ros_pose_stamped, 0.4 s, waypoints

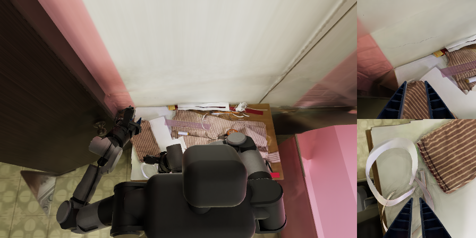R 190 156 42, 5 34 -94, 99 -14 0, 11. L 404 266 191, 73 -29 -62, -37 -93 0, 30. Camera 10 47 1307, 33 1 -94, -2 -100 -2
right_pose: {position: {x: 0.1901, y: 0.1560, z: 0.0415}, orientation: {x: -0.745, y: -0.644, z: -0.131, w: 0.115}}
right_gripper: {position: 0.0110}
left_pose: {position: {x: 0.4045, y: 0.2663, z: 0.1910}, orientation: {x: 0.884, y: -0.170, z: 0.428, w: 0.083}}
left_gripper: {position: 0.0295}

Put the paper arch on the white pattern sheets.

right_pose: {position: {x: 0.1900, y: 0.1550, z: 0.0399}, orientation: {x: -0.746, y: -0.643, z: -0.129, w: 0.113}}
right_gripper: {position: 0.0105}
left_pose: {position: {x: 0.4044, y: 0.2663, z: 0.1908}, orientation: {x: 0.884, y: -0.171, z: 0.427, w: 0.083}}
left_gripper: {position: 0.0300}
